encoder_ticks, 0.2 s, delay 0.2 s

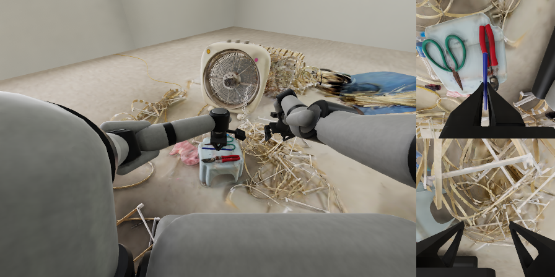R joints -49 -5 28 -29 -48 68 -38, 592 -285 187, 8 0 -100, 3 -100 0, 89. L joints -45 20 -63 -96 -32 56 -80, 502 15 222, -2 -2 -100, -100 8 1, 7. Torso joints 10. Base. Camera 65 60 733, 70 0 -72, 0 -100 0
1486,1989,2363,1719,1500,2823,1612,89,1535,2281,1336,955,1681,2686,1137,7,10,0,0,2048

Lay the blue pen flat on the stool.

1486,1989,2363,1719,1500,2823,1612,89,1569,2175,1367,1069,1664,2766,1166,0,10,0,0,2048
